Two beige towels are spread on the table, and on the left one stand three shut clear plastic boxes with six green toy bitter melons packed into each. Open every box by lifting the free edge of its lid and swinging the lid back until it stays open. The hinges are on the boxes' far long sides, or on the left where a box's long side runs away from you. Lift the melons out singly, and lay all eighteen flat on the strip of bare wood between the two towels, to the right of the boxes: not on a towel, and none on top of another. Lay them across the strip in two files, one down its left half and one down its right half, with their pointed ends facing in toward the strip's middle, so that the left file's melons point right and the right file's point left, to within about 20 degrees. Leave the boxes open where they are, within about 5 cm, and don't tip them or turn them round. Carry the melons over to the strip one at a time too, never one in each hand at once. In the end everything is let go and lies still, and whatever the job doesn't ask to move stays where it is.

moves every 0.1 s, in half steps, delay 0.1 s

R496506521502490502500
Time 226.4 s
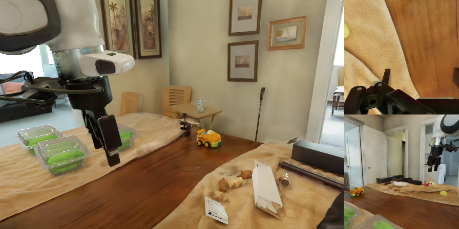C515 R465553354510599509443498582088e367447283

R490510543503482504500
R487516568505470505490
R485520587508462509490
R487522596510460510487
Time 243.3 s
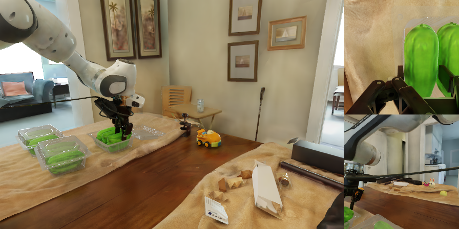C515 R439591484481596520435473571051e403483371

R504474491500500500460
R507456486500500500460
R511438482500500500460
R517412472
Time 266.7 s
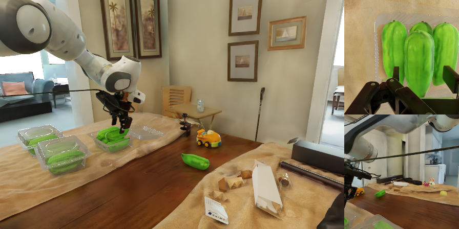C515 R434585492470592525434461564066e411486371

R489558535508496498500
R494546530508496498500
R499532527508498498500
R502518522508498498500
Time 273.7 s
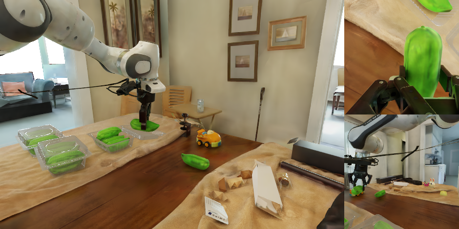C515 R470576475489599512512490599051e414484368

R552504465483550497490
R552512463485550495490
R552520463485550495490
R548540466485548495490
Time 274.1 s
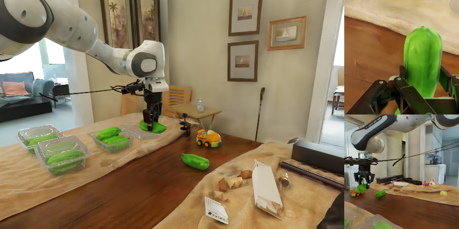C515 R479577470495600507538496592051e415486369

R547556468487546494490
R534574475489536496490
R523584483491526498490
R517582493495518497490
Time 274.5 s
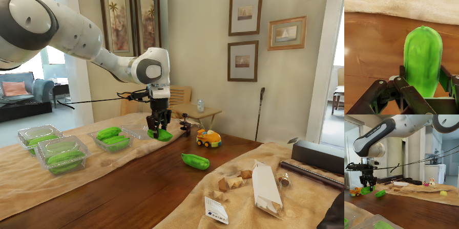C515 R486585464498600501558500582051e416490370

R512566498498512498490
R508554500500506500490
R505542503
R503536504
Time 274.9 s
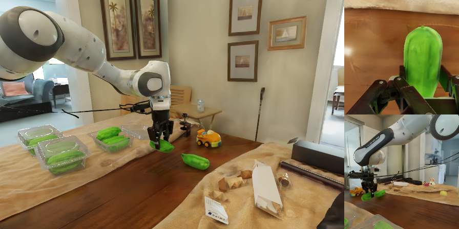C515 R488596463500600499563501578051e417496373

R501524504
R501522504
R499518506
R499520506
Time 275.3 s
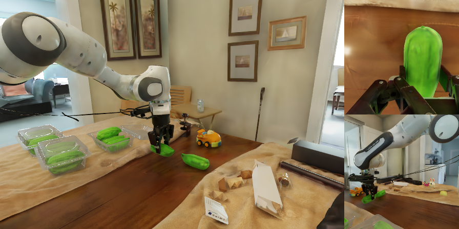C515 R488600463501600498563501578051e417498373

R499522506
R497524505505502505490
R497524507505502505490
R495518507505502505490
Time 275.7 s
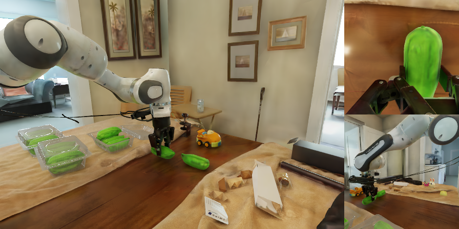C515 R489603463502600498563501578051e417499374

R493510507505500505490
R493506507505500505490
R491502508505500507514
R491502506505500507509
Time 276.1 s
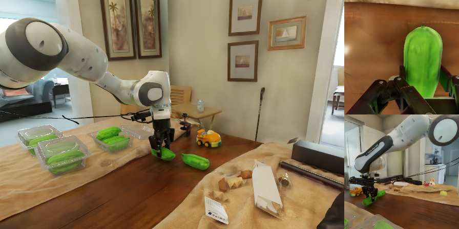C515 R489604463502600498563500578051e417500374

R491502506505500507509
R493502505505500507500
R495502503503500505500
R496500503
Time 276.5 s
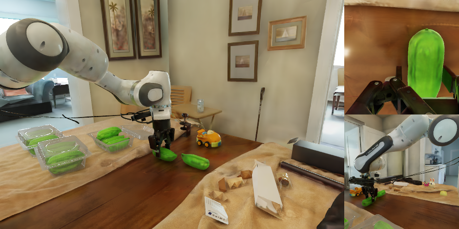C515 R489605464501600499563500577059e418500374

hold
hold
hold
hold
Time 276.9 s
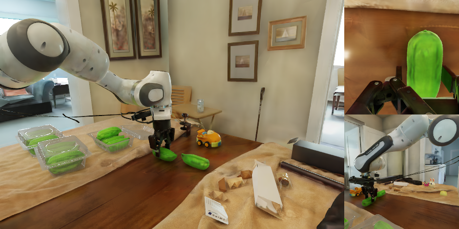C515 R488605464500600500563500577059e418500374

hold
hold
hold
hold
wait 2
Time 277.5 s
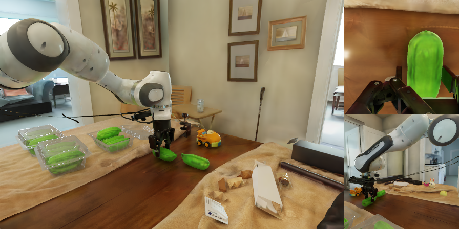C515 R488605464500600500563500578059e418500374

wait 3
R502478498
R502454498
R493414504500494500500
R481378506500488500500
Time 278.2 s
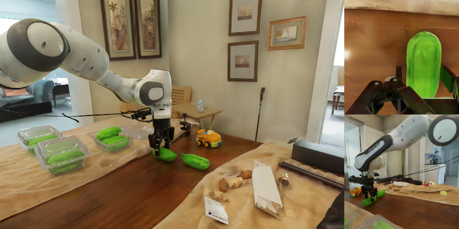C515 R488602465499600500562500578059e418499374

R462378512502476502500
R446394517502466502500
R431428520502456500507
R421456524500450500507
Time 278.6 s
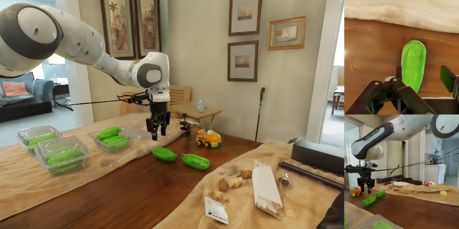C515 R483586470497600504553499585060e416493372

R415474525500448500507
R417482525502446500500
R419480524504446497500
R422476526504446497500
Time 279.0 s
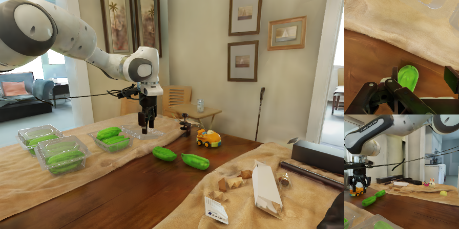C515 R471582476493600505528497596069e413491372

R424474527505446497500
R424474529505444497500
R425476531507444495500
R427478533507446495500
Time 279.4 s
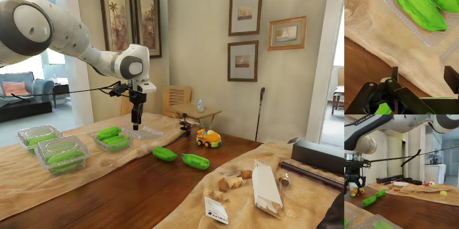C515 R458579483490599507500493600069e411490372

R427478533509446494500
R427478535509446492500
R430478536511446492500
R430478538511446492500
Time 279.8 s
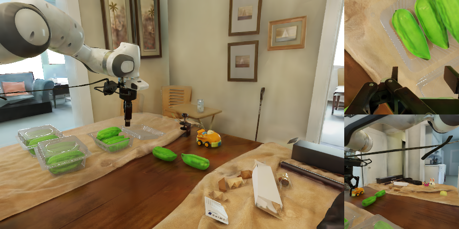C515 R445576489486599510473487595069e409489373

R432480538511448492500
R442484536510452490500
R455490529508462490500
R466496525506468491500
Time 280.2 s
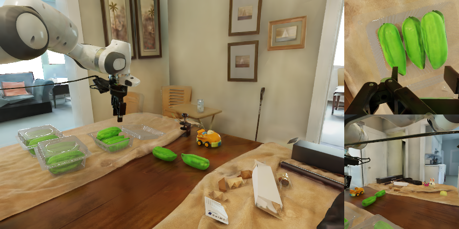C515 R434573495484598512449481584069e407490374

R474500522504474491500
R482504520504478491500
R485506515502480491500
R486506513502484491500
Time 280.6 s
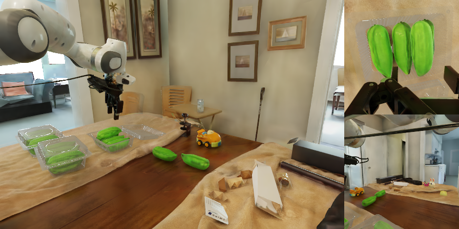C515 R428571498482597514439478576069e406491374

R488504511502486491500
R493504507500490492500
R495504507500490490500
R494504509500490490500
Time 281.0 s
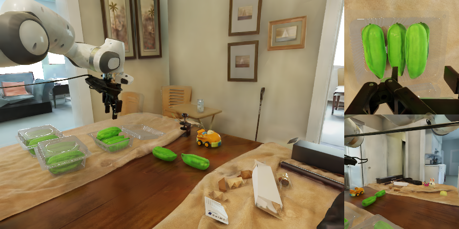C515 R426571500482597515434477571069e405492375

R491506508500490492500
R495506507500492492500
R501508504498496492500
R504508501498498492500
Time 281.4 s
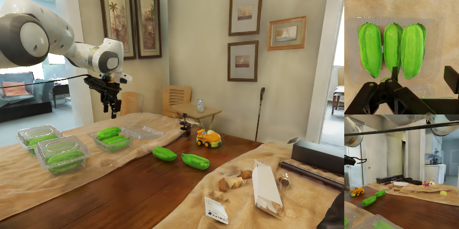C515 R424570501482597515431476568069e405492375

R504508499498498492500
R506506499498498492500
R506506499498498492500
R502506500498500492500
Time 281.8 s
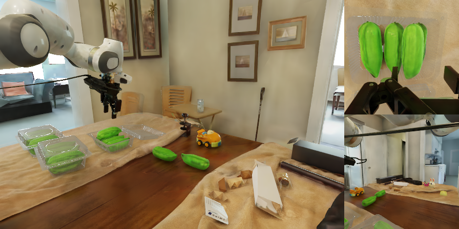C515 R424571501483597515430477568069e405493375

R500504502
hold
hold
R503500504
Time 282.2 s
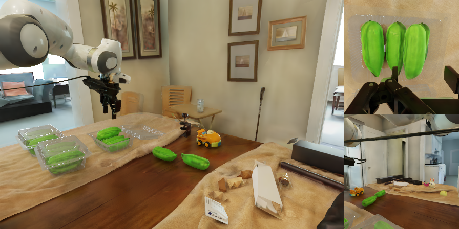C515 R424571501485598513429480567069e404493375

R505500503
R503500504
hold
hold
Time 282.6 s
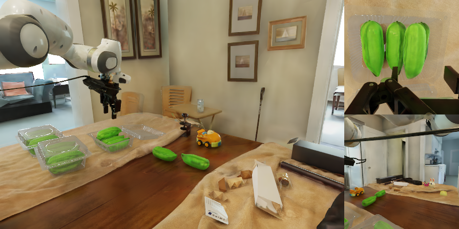C515 R424571501485598514430480568069e404493375

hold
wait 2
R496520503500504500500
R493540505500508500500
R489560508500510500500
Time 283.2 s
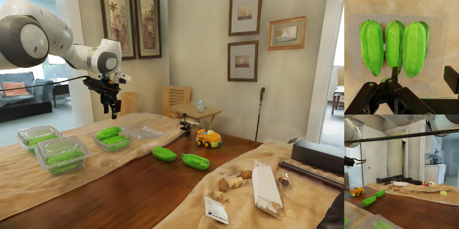C515 R424572502485598515431479569069e404493376

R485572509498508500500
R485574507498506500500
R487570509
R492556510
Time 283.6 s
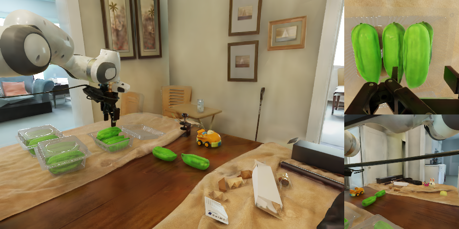C515 R422583503486598514433480572069e403498378

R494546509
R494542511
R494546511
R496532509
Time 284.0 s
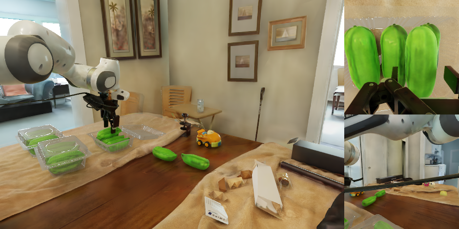C515 R421591504486598514434480572069e403502379

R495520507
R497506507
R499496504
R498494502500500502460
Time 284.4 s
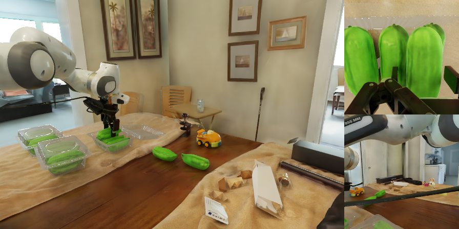C515 R421595505487598514434480572069e403505380

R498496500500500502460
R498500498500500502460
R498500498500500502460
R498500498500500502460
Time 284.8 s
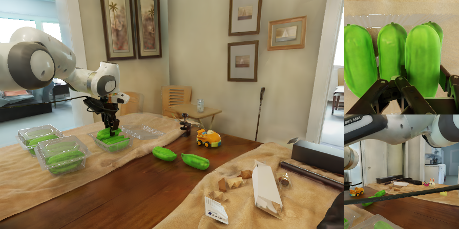C515 R421594505487598515434480572047e403506380

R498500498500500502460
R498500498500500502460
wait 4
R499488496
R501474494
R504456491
